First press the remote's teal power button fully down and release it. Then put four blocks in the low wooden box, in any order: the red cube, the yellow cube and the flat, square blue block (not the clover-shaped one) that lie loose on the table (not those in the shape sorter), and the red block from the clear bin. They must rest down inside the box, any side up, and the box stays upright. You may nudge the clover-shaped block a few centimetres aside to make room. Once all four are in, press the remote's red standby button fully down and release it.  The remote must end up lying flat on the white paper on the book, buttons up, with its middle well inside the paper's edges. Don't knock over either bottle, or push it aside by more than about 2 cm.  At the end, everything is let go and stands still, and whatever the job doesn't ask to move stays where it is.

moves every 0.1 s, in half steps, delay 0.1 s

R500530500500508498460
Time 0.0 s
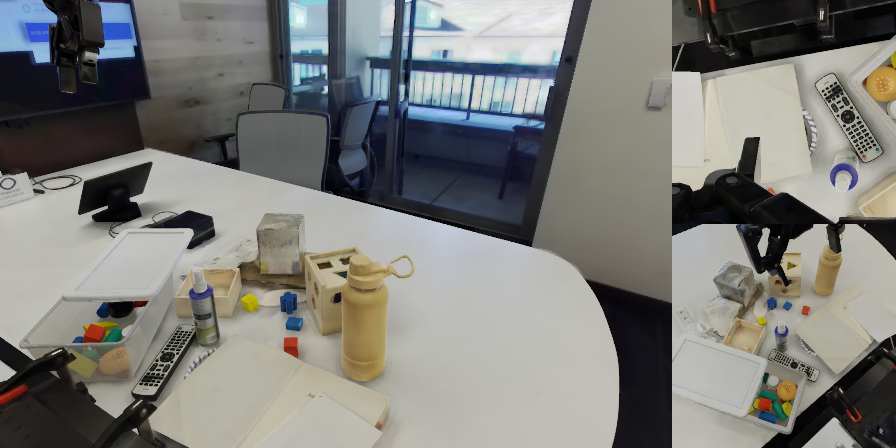C526 R404522408501594465424523561088e378444316

R502560500503516496460
R504604511505528493460
R505636519506536491460
R507658530506544489460
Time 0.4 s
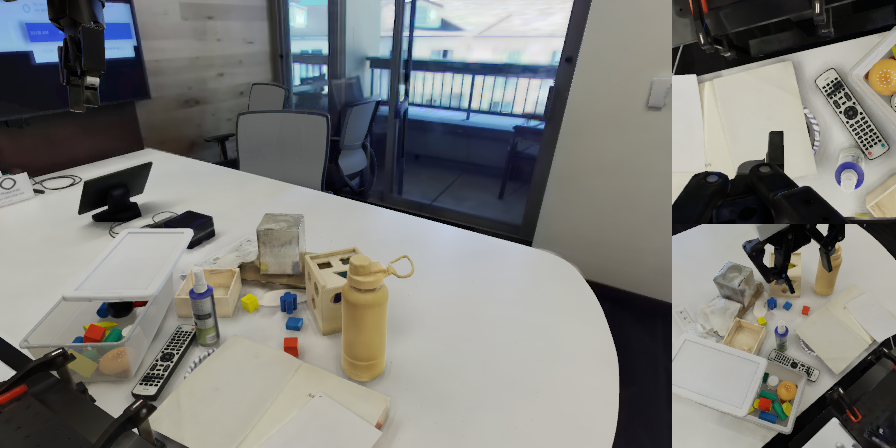C526 R404530409501594466429524566060e379444318

R506670536506548489460
R507674542508550489460
R508674544508552487464
R510672547506552487474
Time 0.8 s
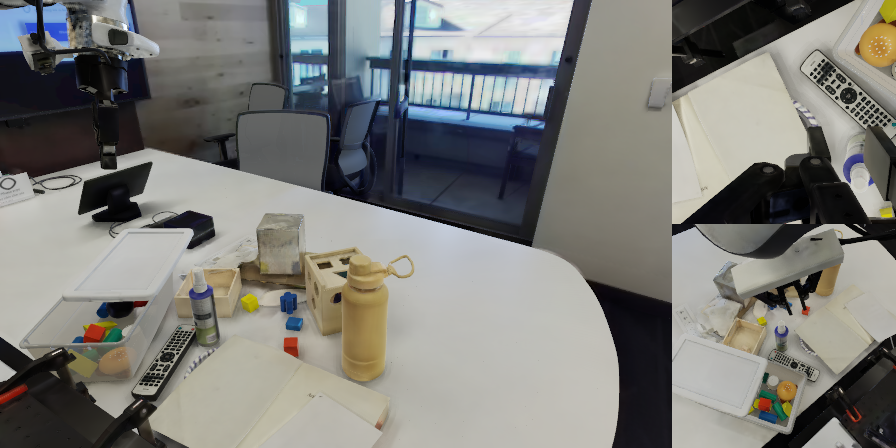C526 R405555414498595469447525581021e383445326

R514672547507552485484
R514672547507550485493
R513674549507550485500
R513672551506550487500
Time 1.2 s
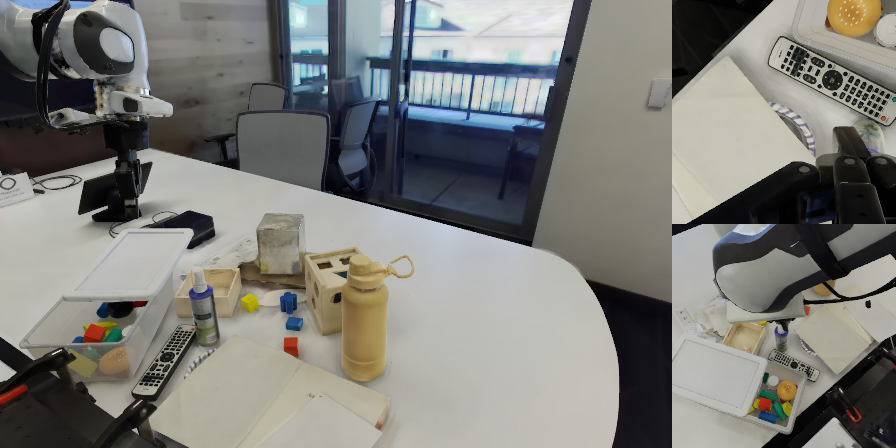C526 R406578420498596473468525591000e390448338

R515672553506550487500
R522656559506546489500
R525642565504542489500
R522614559504534491500
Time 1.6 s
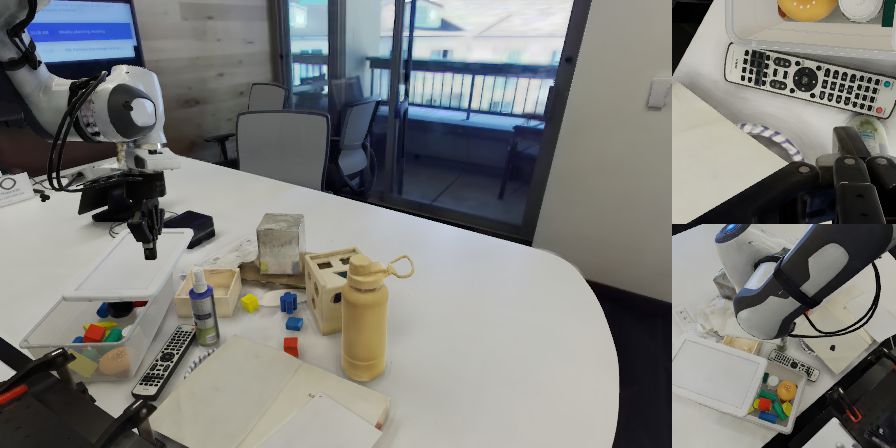C526 R408605426497597477495523597000e400457356

R517592552504528491500
R514556537503518492500
R509528526501510494500
R509508518501504494500
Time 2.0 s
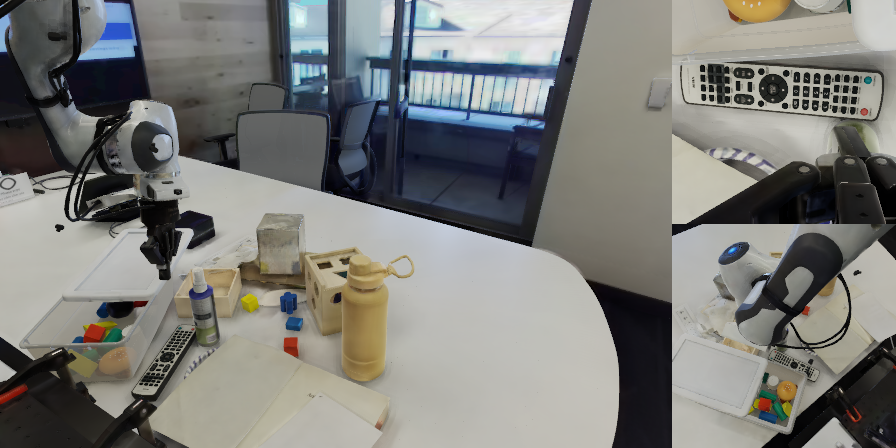C526 R409619431496598478508522597000e404466367

R509498516501502494500
R508496512501502494500
R509498508
R505500505
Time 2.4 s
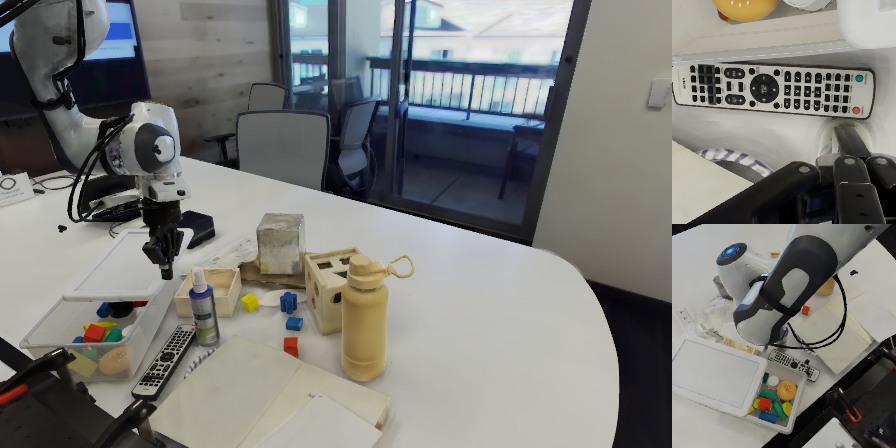C526 R410619433497598479509521597000e404467368

hold
hold
hold
hold
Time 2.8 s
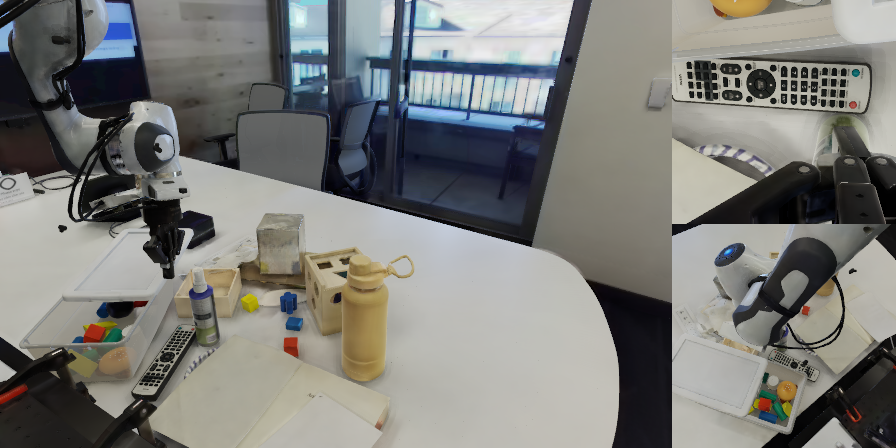C526 R410619433499598479510521597000e404467369

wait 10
R503526509494502501500
R505552519488506500500
R505582519482510501500
R501604516478512500500
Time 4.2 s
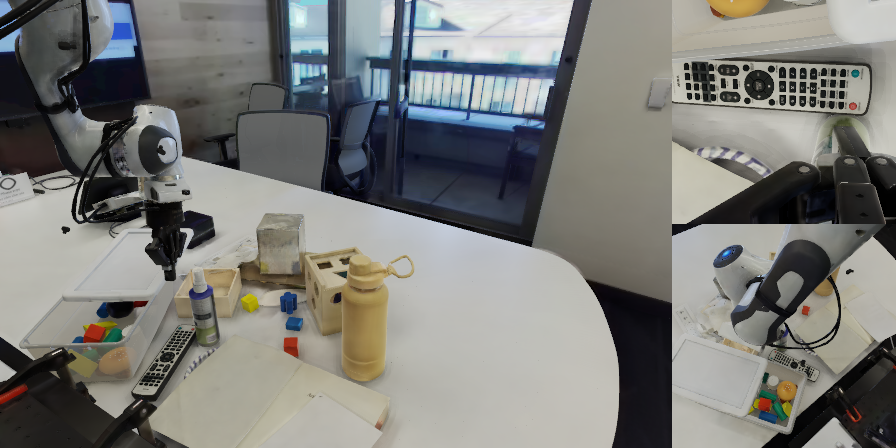C526 R410622434498597477512523597000e404470371

R500614512482508501500
R500614510488506500500
R501600508494502501500
R503588509
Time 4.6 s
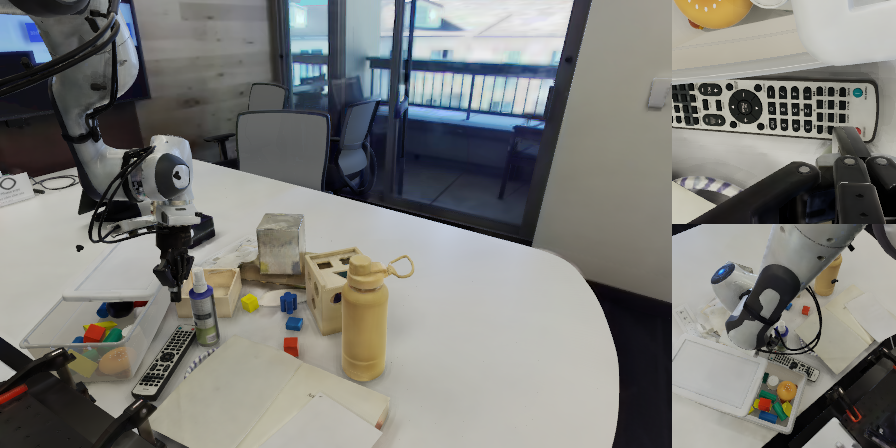C526 R410636435497595470515531594000e406481380

R502570513
R504560513
R499546504
R495538493
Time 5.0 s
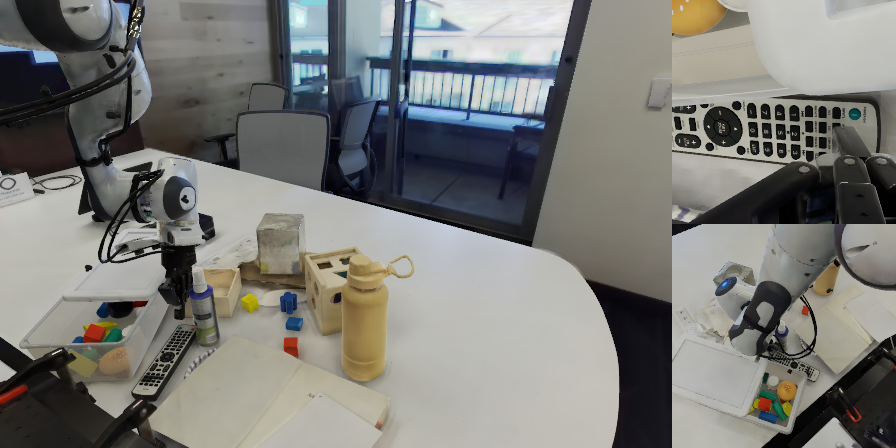C526 R410649434496594467515533593000e407491385

R495524493
R497512495
hold
hold
